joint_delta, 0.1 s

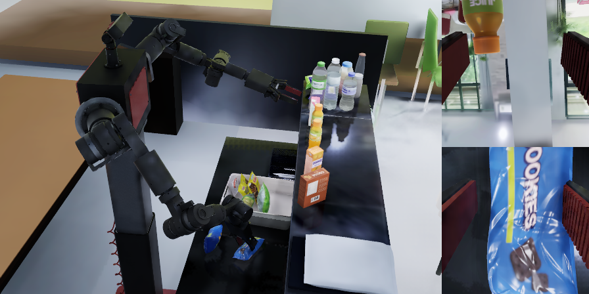R joints -60 67 43 -74 50 47 -8, 447 -132 36, 19 32 -93, 87 -50 0, 55. L joints 44 60 -41 -118 11 80 109, 620 198 572, 94 -23 -26, 26 96 7, 63. Camera 488 -1562 1513, -8 82 -56, 99 10 0

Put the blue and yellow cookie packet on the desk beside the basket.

R499499500498500500501505 L500500500500500500500501
